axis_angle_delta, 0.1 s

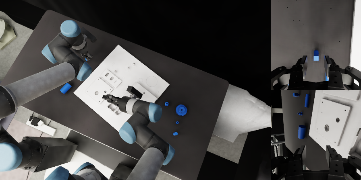R 407 -29 122, 0 82 -57, 0 -57 -82, 35. L 592 203 57, -1 0 -100, -32 -95 0, 30. Camera 269 -231 1130, 22 9 -97, 39 -92 0

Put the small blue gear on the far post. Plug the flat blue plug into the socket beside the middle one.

right gripper: 3.4
left position: -0.1 0.0 -0.7; rotation: 0.44 -0.76 -0.48 0.1; gripper: 3.0
